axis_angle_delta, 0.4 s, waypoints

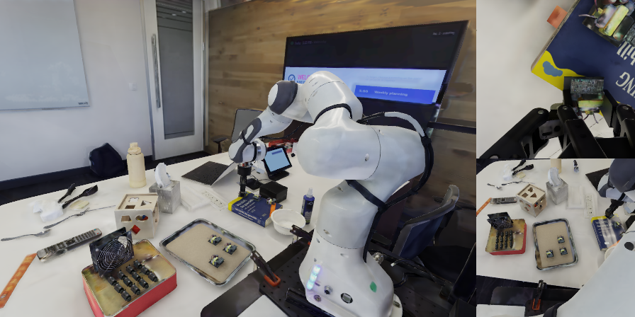R 612 -334 60, -1 1 -100, -67 74 1, 34. Camera -131 487 664, 65 -68 -35, -70 -71 6

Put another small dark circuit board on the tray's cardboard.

position: -0.1 0.1 1.2; rotation: -0.17 -0.04 -0.98 0.4; gripper: 0.0
